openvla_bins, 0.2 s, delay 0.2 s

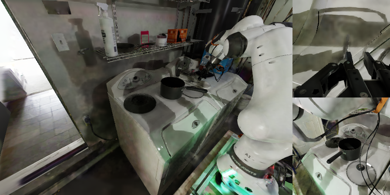R 512 -180 1015, -39 72 57, -23 52 -82, 27. Camera 493, 1 -82 -58

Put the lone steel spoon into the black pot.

128 132 131 129 127 128 79
